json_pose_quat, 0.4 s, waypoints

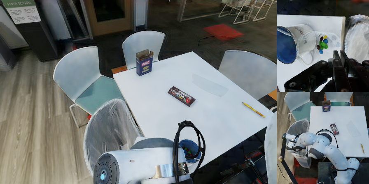R 349 429 91, -1 -48 -88, -2 88 -48, 8. Camera 286 562 672, 59 -29 -76, -43 -90 2
{"arm": {"position": [0.349, 0.429, 0.091], "rotation": [0.008, 0.007, -0.969, 0.248], "gripper": 0.008}}

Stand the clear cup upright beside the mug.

{"arm": {"position": [0.354, 0.432, 0.073], "rotation": [-0.001, 0.005, -0.972, 0.235], "gripper": 0.007}}
